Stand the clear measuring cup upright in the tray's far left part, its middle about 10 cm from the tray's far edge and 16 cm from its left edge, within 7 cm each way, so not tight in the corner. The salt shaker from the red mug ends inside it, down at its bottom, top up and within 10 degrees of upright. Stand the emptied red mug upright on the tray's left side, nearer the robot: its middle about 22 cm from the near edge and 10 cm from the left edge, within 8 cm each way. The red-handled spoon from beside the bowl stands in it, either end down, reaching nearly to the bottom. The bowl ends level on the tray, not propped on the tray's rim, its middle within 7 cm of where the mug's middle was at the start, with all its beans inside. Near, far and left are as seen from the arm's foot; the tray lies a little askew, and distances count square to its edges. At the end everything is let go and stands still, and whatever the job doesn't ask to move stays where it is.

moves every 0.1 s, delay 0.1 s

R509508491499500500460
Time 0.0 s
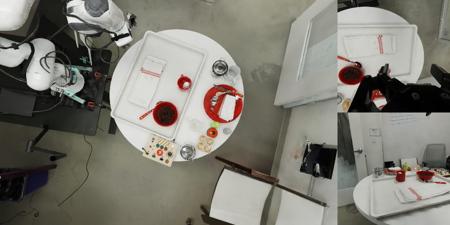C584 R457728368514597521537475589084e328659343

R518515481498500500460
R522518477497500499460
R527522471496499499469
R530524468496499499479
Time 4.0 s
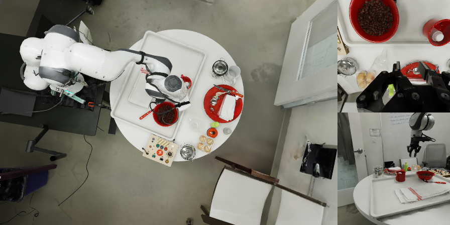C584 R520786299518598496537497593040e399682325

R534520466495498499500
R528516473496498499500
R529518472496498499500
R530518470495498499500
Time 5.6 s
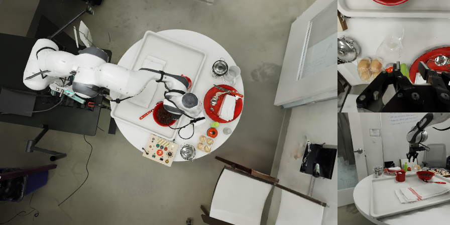C584 R541803278521597488537504593040e416710318

R505501489
R503500491498498501500
R502499493498498501500
R501498494498498501500
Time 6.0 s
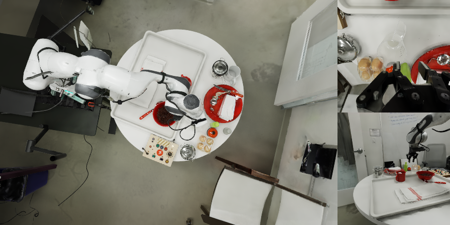C584 R543804276521597487537504593040e417713317

R500497494
R500497494
R499498495
R499499497
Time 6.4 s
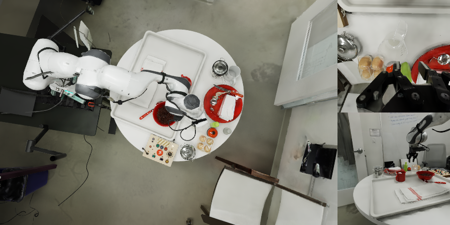C584 R543804275521597486536505593040e417713317

hold
hold
hold
hold
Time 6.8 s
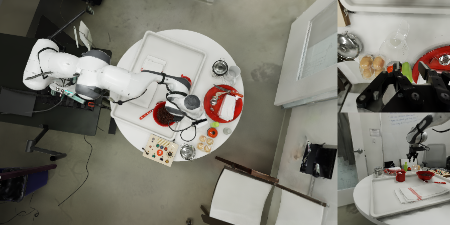C584 R543804275521597486535506593040e417714317

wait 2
R500514500
R501527500
R501529500
R504531500
R506528499
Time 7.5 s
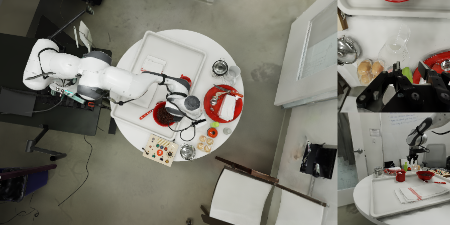C584 R541810275518597487535506593040e418717316

R507524499
R507520499
R507516498
R507512498
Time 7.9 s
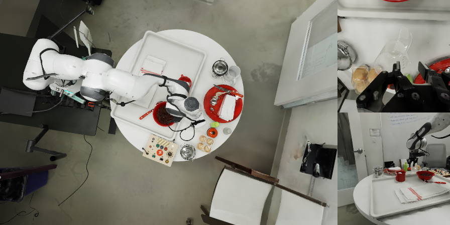C584 R541818275518597487535506594040e419721316

R507510498
R507508498
R506508498
R506509498
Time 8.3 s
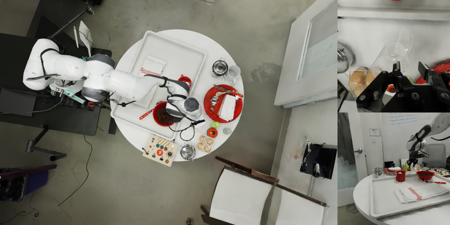C584 R542821275518597487535506594040e420724316

R506506498
R506504498
R506502499
R505500499
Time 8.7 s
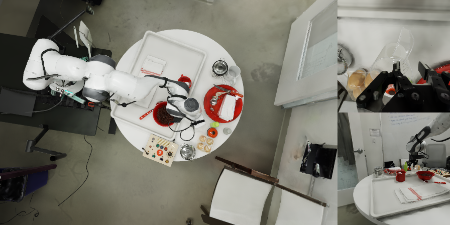C584 R542823275518597487535506594040e420725316

R505500499
R505500499
R503501499
R502502499500501499460
